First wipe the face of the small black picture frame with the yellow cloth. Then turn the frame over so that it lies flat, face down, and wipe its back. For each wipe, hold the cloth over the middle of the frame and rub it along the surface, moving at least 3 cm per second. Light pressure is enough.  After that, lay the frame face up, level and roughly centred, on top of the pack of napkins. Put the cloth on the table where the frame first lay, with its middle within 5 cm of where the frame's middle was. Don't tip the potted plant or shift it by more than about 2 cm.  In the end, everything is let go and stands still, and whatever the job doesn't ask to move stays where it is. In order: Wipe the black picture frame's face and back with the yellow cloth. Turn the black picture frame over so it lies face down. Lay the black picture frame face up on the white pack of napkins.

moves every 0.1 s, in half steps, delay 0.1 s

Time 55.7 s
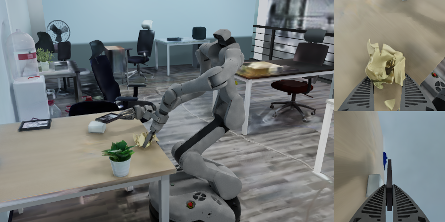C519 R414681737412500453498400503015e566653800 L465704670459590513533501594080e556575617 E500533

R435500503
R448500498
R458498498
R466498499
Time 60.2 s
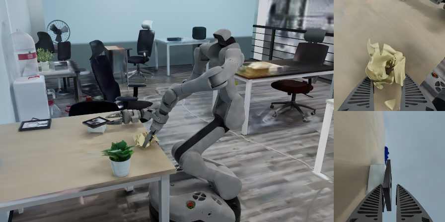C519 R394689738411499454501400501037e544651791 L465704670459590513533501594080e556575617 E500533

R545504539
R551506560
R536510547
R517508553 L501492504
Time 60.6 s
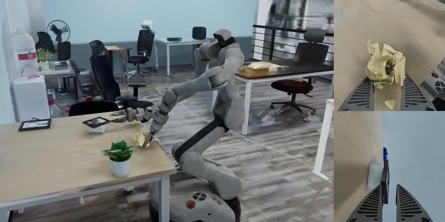C519 R401687743412498453501400502037e551652798 L465704670459590513533501594080e556575617 E500533

R501496570 L499486508
R497492580 L498482512
R496492577 L496480524
R493492578 L493478538
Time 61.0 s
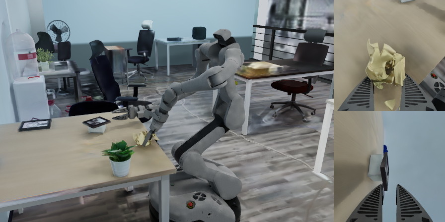C519 R402686755411499454501400502037e553651804 L464702671459590513532501595080e556574617 E500533

R493490580 L492476548
R496496554 L495484532
R499498540 L494492542
R499498540 L489496560
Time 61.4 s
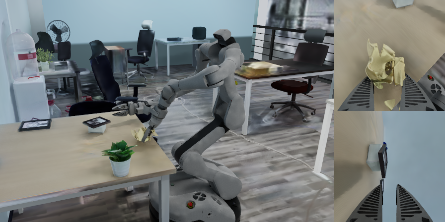C519 R400684767411499454501400501037e552649811 L463699679459590513532501595080e552574619 E500533

R497496545 L487498572e467524528
R498498529 L484500575e466528530
R499500515 L495510575
R501502509 L495506575
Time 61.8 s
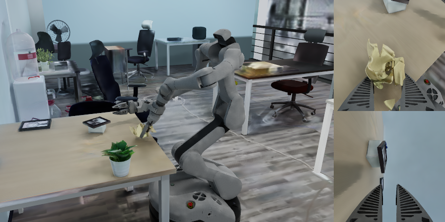C519 R400683772411499454501400501037e551648813 L459698692459590513532501595080e545577625 E500533

R501502509 L488500574
R501502509 L483500577
R501502509 L485500573
R500502506 L487508572
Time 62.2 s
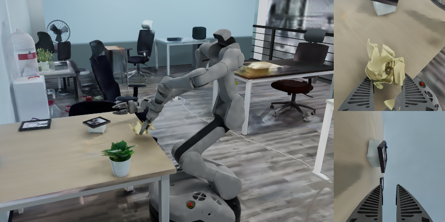C519 R400683772411499454500400501037e552648813 L457698706459590513533501594080e538580634 E500533

R501500504 L487516574
L492512552
L497516533
L496524524
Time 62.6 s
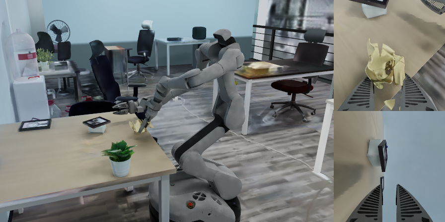C519 R400683773411499454500400501037e552648813 L455701717459590513533501594080e533583642 E500533

L498522516
L502514507
L502508501500500500540
L502506501500500500540
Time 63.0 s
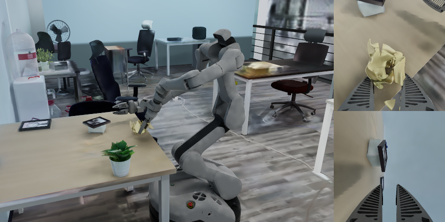C519 R400683773411499454500400501037e552648813 L454704719459590513533501595088e531585645 E500533

L502506501500500500523
L500504500500500500505
L500504500
L500504500
